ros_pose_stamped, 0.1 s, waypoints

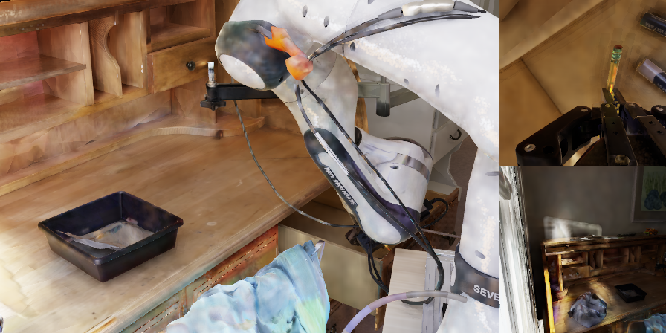R 162 -495 48, -22 -53 -82, 73 47 -50, 6. Camera 108 661 715, 26 -88 -40, -96 -28 0
pose: {position: {x: 0.1622, y: -0.4953, z: 0.0476}, orientation: {x: 0.417, y: 0.858, z: -0.299, w: 0.017}}
gripper: {position: 0.0062}

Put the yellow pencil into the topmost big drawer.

pose: {position: {x: 0.1680, y: -0.4919, z: 0.0493}, orientation: {x: 0.430, y: 0.861, z: -0.270, w: 0.022}}
gripper: {position: 0.0000}
